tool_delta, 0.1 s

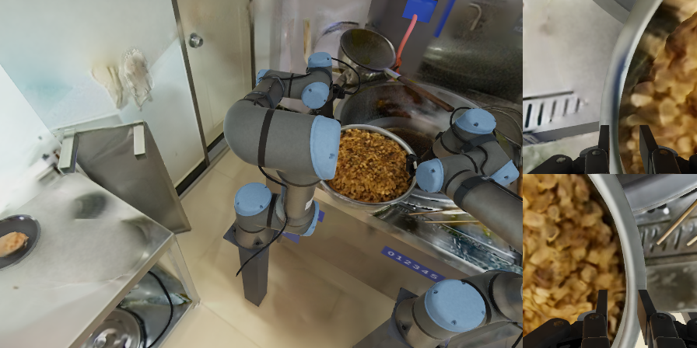R 510 793 616, -7 99 16, 73 16 -67, 24. L 243 805 846, 20 98 -8, 75 -21 -63, 24. Camera 963, 0 77 63, 100 0 0

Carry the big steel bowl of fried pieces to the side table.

R500499502500500500499 L500500503500500500500
